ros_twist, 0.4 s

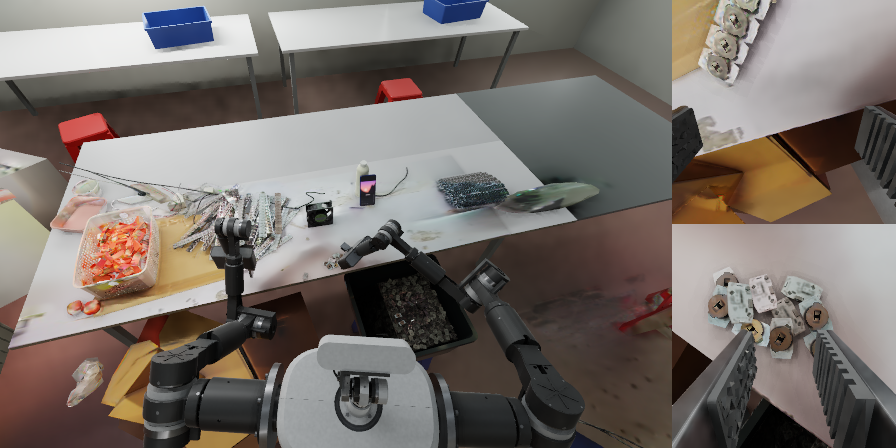R 599 32 55, 31 40 -86, 80 -60 0, 29. L 485 429 86, -2 -1 -100, -1 -100 1, 80. Camera -119 50 1163, 63 2 -78, 5 -100 2

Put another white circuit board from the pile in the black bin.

right_twist: {linear: {x: 0.016, y: 0.025, z: -0.036}, angular: {x: 0.00, y: 0.00, z: 0.00}}
right_gripper: {position: 0.027}
left_twist: {linear: {x: 0.000, y: 0.000, z: 0.000}, angular: {x: 0.00, y: 0.00, z: 0.00}}
left_gripper: {position: 0.080}
